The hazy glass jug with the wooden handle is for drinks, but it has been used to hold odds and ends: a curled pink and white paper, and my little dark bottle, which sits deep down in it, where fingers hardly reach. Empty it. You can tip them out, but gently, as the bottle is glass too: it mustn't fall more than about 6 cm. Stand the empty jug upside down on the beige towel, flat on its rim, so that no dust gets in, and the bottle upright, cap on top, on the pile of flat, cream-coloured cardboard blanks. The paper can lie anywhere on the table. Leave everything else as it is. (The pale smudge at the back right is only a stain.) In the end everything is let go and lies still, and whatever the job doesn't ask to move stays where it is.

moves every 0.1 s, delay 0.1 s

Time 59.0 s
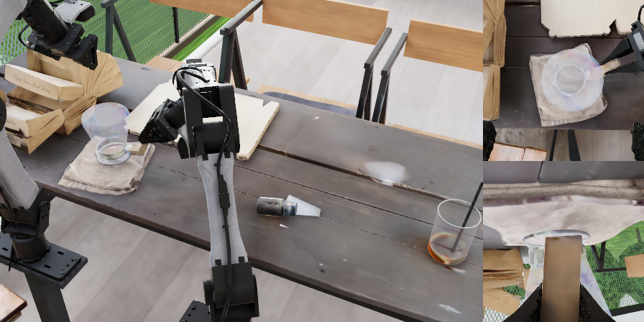C538 R439702527423564503488491401022 L412645518522588542590499456094

R497513495497499503490
R497515495497499503490
R498517494496499503490
R498515493496499503490
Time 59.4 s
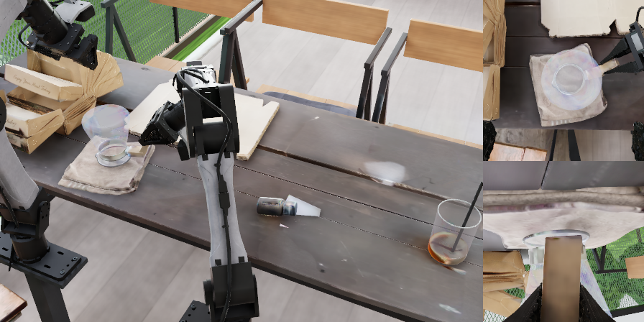C538 R439704528423563504488492401022 L412645518522588542590499456094

R498513493496499503490
R498510493496499503490
R498509493496499503490
R498509493496499503490
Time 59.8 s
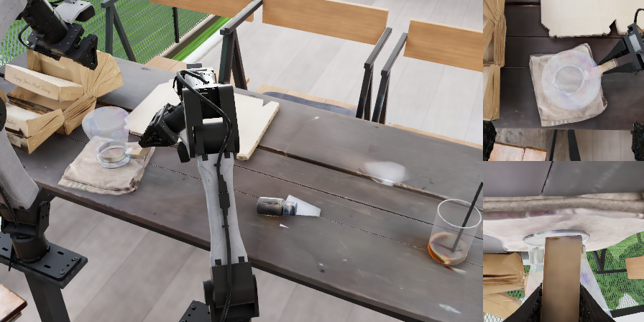C538 R439705528423563504488492401022 L412645518522588542590499456094

R498510492496499503490
R499509493496499502490
R500507495497499500490
R501506497
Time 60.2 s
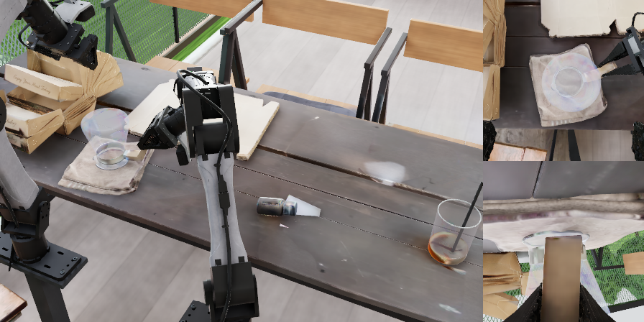C538 R438706527420560502489489401022 L412645518522588542590499456094

R502504498
R502503498
R502503499
R502503499
R502502499
R502502499
R502502499
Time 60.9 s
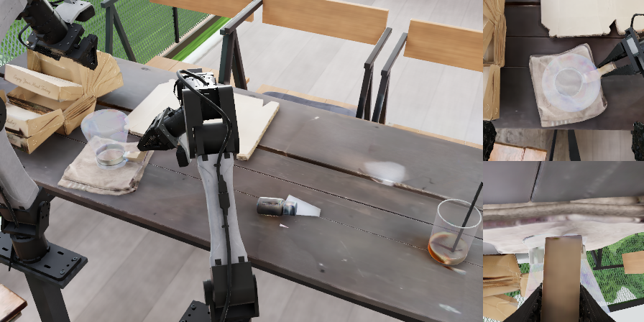C538 R438706527420560502490489401022 L412645518522588542590499456094

R502502499
R502501499
R502502499
R501502500
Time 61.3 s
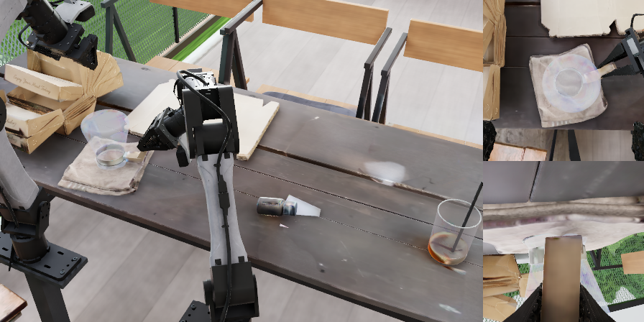C538 R438706527420560501490489401022 L412645518522588542590499456094

R501502500
R501502500
R501501500
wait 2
R501501500500501499540
R501501500500501499540
R501501501500501500540
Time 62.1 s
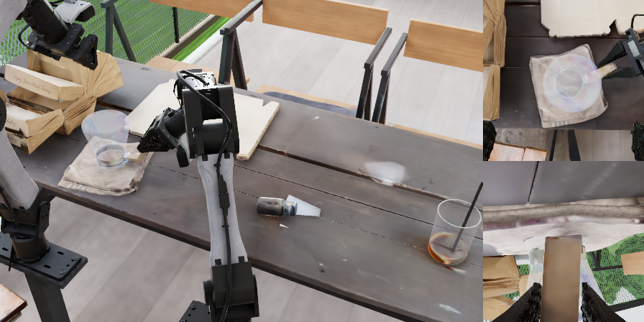C538 R438707526421562501490489401059 L412645518522588542590499456094

R500499500500500501521
R499499500500500501515
R499499500500500501505
hold
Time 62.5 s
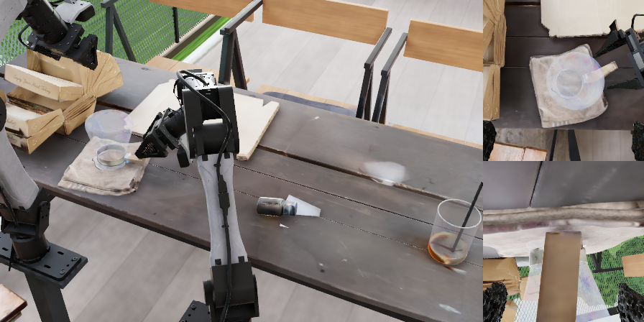C538 R438707526421562501490489401080 L412645518522588542590499456094

hold
R499498501
R507492500500500501505
R514487499500500501505
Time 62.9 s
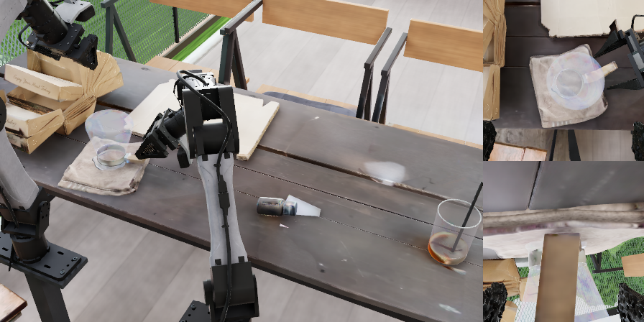C538 R438708526421562501490488401082 L412645518522588542590499456094

R520482498
R525476498
R527470499503500502500
R526466499504499502500
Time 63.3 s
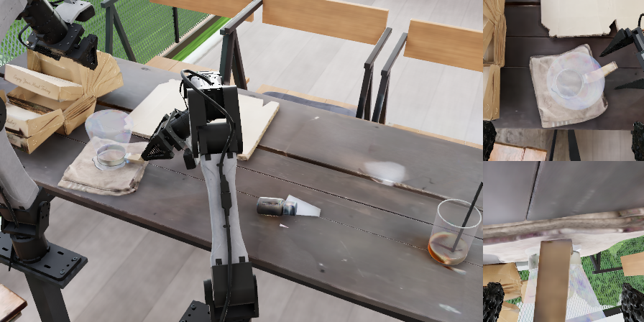C538 R445707525422563499488484402084 L412645518522588542590499456094

R527462495505499500500
R528457492506498499500
R533457486506499496491
R538457482506499493491
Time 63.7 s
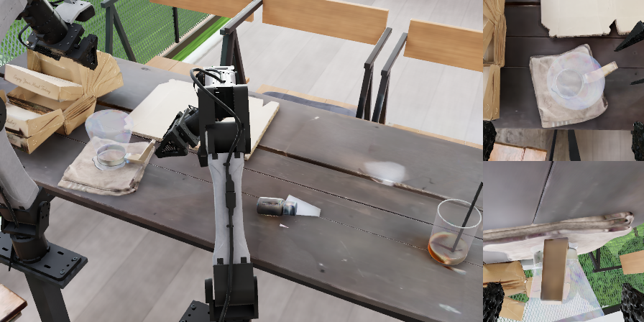C538 R453703523423563499487483402081 L412645518522588542590499456094

R534463483506499493495
R536471479504499491500
R538480475502499489500
R537484474501499488500
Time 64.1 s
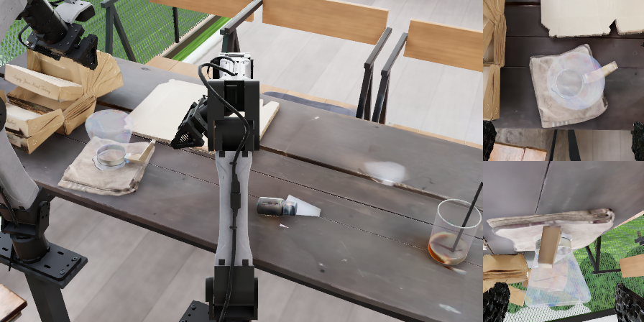C538 R463696519427568502485487402076 L412645518522588542590499456094

R540484474502500487500
R542483474503500487500
R540485475503499487500
R542487475503499486500
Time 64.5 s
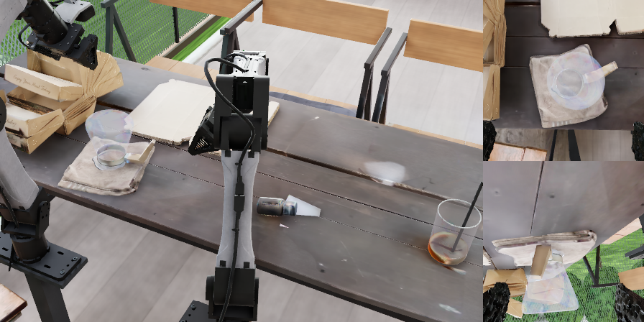C538 R475695512434576503482488402076 L412645518522588542590499456094

R543491474503499486500
R540492473502499486500
R542493473503499486500
R543495474503499486500
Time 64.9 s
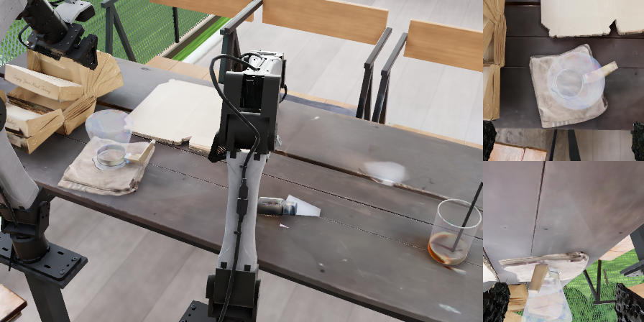C538 R486696505443582503479489403076 L412645518522588542590499456094

R541495476503499486500
R542497478504498485500
R543499478504498485500
R541499480504498485500
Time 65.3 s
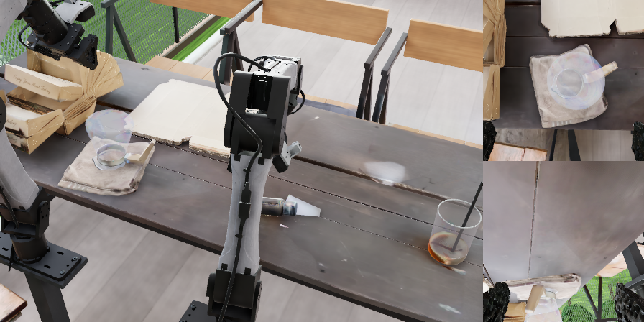C538 R496698498451587502477489403076 L412645518522588542590499456094

R544500481505498485500
R543501482505498484500
R541501483505498485500
R532497489505498487500
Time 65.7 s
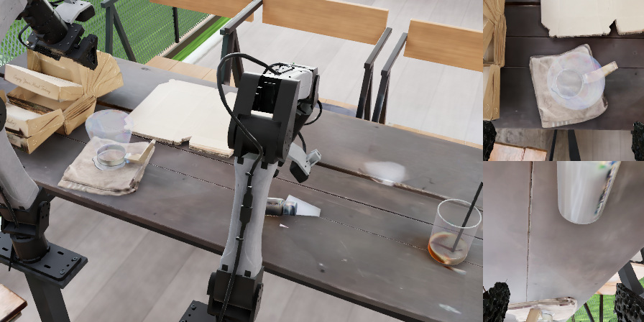C538 R507702491459591502474491404076 L412645518522588542590499456094

R528496492505497488500
R525496493505497489500
R525496492505498490500
R524495493505498490500
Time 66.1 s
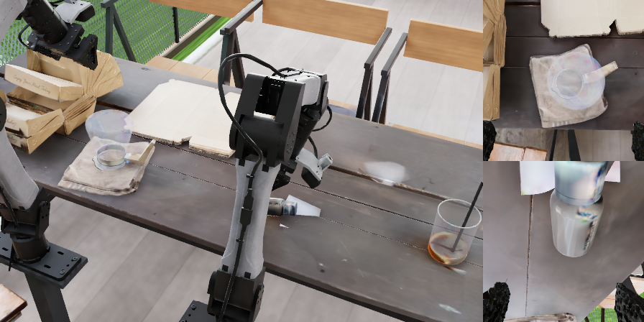C538 R513704488465594502474493404076 L412645518522588542590499456094

R522493494504498491500
R519492496504498491500
R517492496504498492500
R517493495504498492500
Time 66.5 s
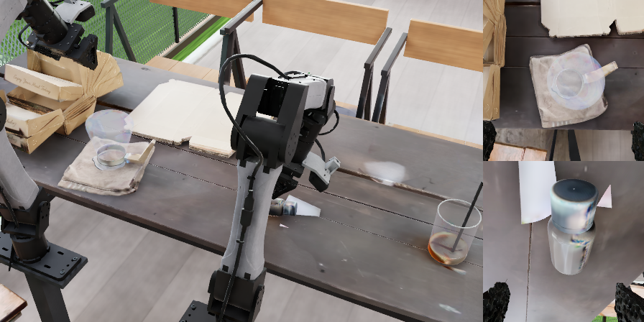C538 R517705486469595503474494404076 L412645518522588542590499456094

R517492495504498492500
R516492496504498492500
R514491498504498493500
R511490499504498494500
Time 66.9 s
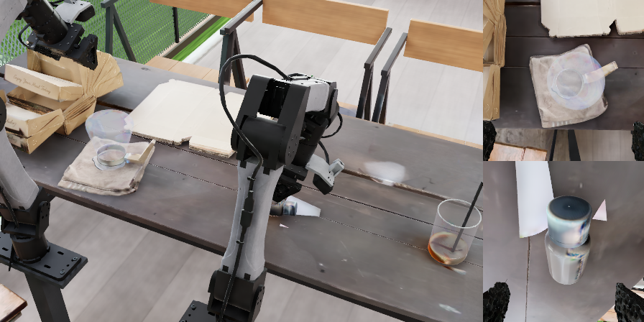C538 R519706485471596503474495404076 L412645518522588542590499456094

R510490499503498494500
R510490499503498494500
R509490499503498494500
R508491500503499495500
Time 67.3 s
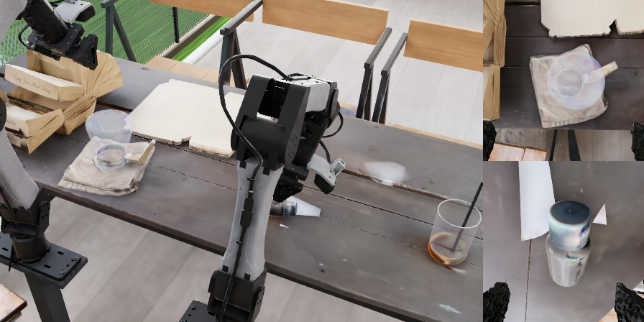C538 R520705484473596504474497403076 L412645518522588542590499456094

R506494500502499497500
R503498500
hold
hold
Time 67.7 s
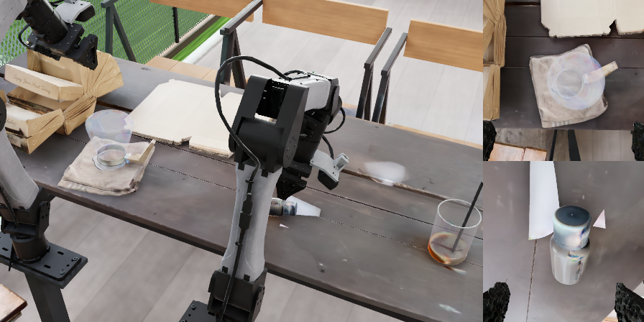C538 R522703484476597506475500403076 L412645518522588542590499456094

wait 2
R495511499500501500490
R491522498500501500490
R491520497500501501495
R491519500
